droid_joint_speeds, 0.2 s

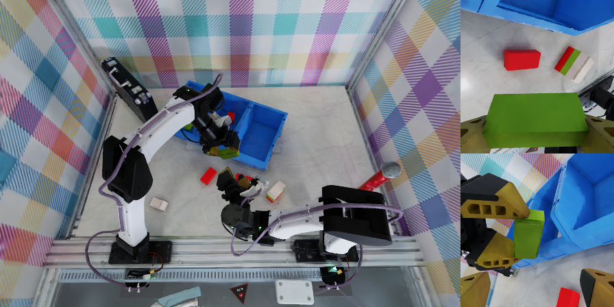R joints 80 94 33 42 72 70, 212 -7 159, 99 13 -10, 0 -63 -78, 70. L joints -33 114 106 -76 32 -24, 292 16 167, -22 -49 -84, -11 -85 52, 63. Camera -109 -2 852, 50 1 -87, -1 -100 -1

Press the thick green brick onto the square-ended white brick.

[-0.04, 0.33, 0.10, 0.44, 0.04, -0.16, 0.27, 0.03, -0.10, -0.13, 0.12, 0.04, -0.24, 0.77]
